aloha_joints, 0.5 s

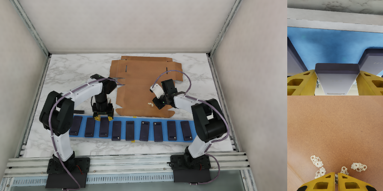R joints 20 96 48 -11 -13 -21, 348 -148 36, 40 37 -84, 67 -74 0, 3. L joints -30 109 79 -78 10 -29, 218 138 72, -36 -1 -93, 0 -100 1, 46. Camera -157 -26 977, 50 -5 -87, -3 -100 4
[-0.518, 1.907, 1.377, -1.357, 0.182, -0.502, 0.49, 0.343, 1.680, 0.837, -0.194, -0.227, -0.362, 0.03]

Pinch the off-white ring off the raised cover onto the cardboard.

[-0.509, 1.907, 1.348, -1.304, 0.146, -0.480, 0.00, 0.338, 1.699, 0.817, -0.095, -0.262, -0.372, 0.00]
